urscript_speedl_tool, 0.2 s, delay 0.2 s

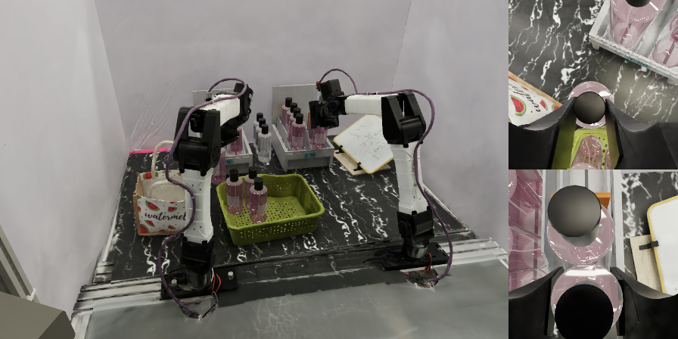R 256 604 1264, -12 54 83, 99 0 14, 50. L -126 571 1059, -51 63 58, 79 8 61, 27. Camera 776, 0 54 84, 100 0 0

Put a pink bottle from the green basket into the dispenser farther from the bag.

speedl(in_tool([0.000, 0.000, 0.000, 0.00, 0.00, 0.00]), a=5) # right
rq_move(228) # right
speedl(in_tool([-0.038, 0.000, 0.027, 0.01, 0.02, 0.00]), a=5) # left
rq_move(255) # left
